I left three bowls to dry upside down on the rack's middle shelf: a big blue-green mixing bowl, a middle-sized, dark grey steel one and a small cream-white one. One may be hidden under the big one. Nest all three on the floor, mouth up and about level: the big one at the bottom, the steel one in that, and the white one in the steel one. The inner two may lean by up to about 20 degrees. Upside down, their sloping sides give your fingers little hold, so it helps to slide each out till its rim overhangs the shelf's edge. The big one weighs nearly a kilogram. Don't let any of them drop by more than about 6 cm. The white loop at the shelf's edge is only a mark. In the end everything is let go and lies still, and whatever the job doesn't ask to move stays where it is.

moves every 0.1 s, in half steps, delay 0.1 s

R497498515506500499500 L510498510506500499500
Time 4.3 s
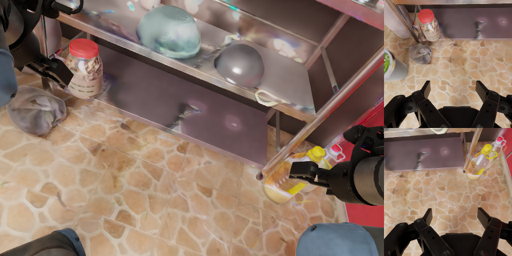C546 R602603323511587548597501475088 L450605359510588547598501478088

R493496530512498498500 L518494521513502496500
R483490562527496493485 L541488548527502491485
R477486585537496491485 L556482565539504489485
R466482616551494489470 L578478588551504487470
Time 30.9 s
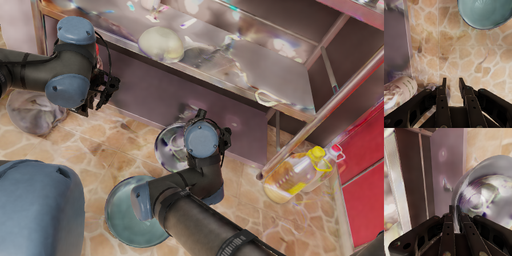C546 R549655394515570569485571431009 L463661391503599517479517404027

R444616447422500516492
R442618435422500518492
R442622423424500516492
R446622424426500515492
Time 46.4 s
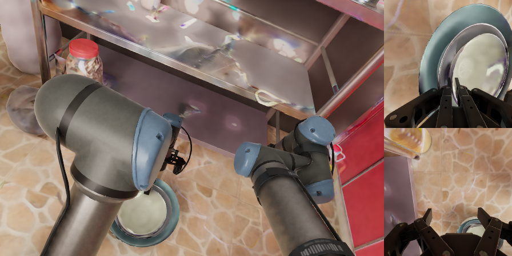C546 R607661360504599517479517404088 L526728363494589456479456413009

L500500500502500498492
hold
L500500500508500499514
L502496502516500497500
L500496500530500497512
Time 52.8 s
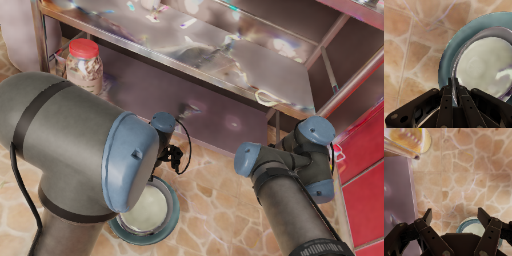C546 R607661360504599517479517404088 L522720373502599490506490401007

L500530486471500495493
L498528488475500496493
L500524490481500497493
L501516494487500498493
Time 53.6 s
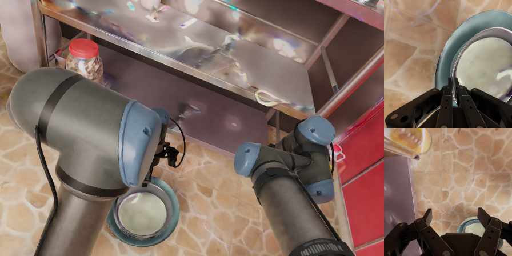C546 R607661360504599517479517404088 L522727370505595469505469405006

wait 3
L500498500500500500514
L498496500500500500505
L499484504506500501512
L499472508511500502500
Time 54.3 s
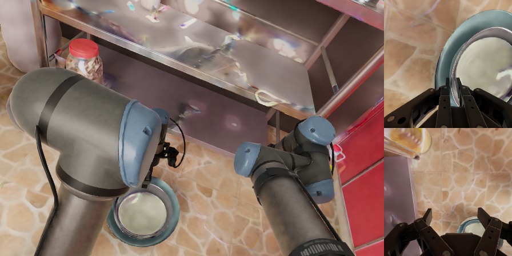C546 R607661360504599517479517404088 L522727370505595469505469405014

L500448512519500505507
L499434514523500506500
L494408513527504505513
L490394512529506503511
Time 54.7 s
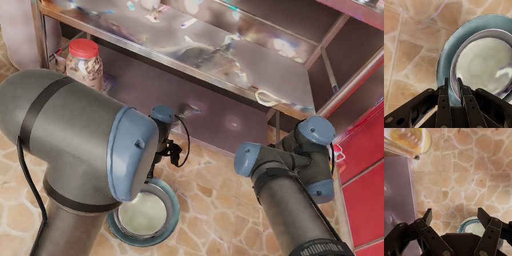C546 R607661360504599517479517404088 L522717372502598480506480402020

L486370502527510501536
L484358499522512500526
L484362491516516499540
L486378490512516500534
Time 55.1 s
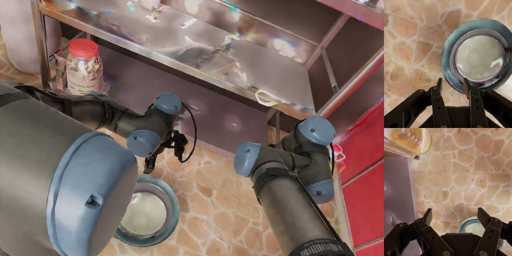C546 R607661360504599517479517404088 L520698373500600494501494400044

L491412494508512499531
L493436495504508499518
L498470498502504500509
L500484500
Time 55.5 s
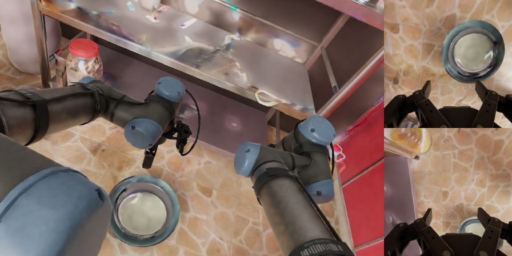C546 R607661360504599517479517404088 L517680371500600500492500400087

hold
hold
hold
hold
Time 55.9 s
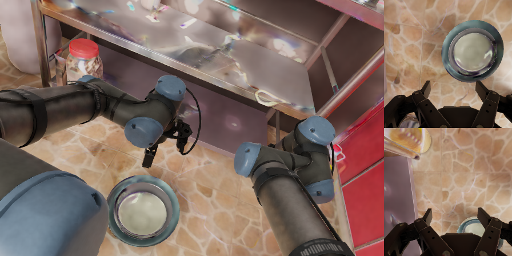C546 R607661360504599517479517404088 L517679371500600500492500400087

hold
hold
hold
hold
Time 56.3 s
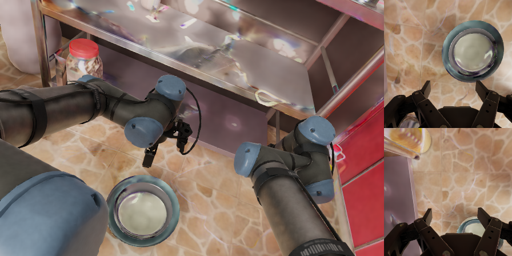C546 R607661360504599517479517404088 L517678371500600500492500400087

hold
hold
hold
hold
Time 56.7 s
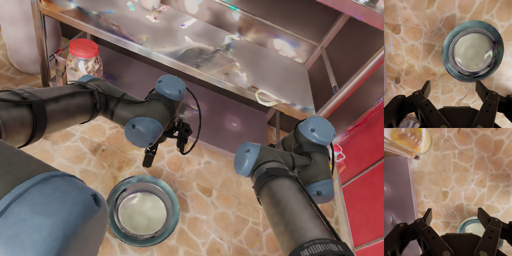C546 R607661360504599517479517404088 L517678371500600500492500400087

hold
hold
hold
hold
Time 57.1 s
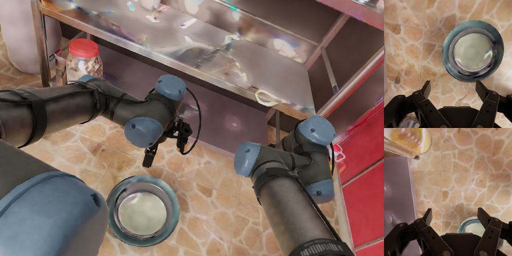C546 R607661360504599517479517404088 L517678371500600500492500400087

done
